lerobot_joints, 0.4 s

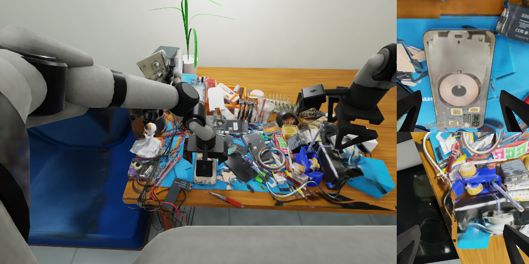R joints -78 80 -76 -127 13 51 -65, 391 -268 219, 0 0 -100, 97 -26 0, 89. L joints -71 27 -90 -85 -37 -33 -52, 429 43 43, -1 -1 -100, 6 100 -1, 83. Torso joints 419. Base. Camera 65 62 561, 69 0 -72, 0 -100 0
{"right_j1.pos": -78.4, "right_j2.pos": 79.7, "right_j3.pos": -75.8, "right_j4.pos": -127.0, "right_j5.pos": 12.9, "right_j6.pos": 50.7, "right_j7.pos": -65.0, "right_grip.pos": 99, "left_j1.pos": -71.0, "left_j2.pos": 27.0, "left_j3.pos": -89.8, "left_j4.pos": -84.8, "left_j5.pos": -37.4, "left_j6.pos": -33.3, "left_j7.pos": -51.5, "left_grip.pos": 93, "t1.pos": 418.7, "forward.pos": 0.0, "left.pos": 0.0, "turn_left.pos": 0.0}

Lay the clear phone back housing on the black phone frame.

{"right_j1.pos": -78.4, "right_j2.pos": 79.7, "right_j3.pos": -75.8, "right_j4.pos": -127.0, "right_j5.pos": 12.9, "right_j6.pos": 50.7, "right_j7.pos": -65.0, "right_grip.pos": 99, "left_j1.pos": -69.3, "left_j2.pos": 26.1, "left_j3.pos": -90.5, "left_j4.pos": -83.9, "left_j5.pos": -39.1, "left_j6.pos": -32.5, "left_j7.pos": -50.7, "left_grip.pos": 92, "t1.pos": 418.7, "forward.pos": -0.3, "left.pos": 0.0, "turn_left.pos": 0.0}
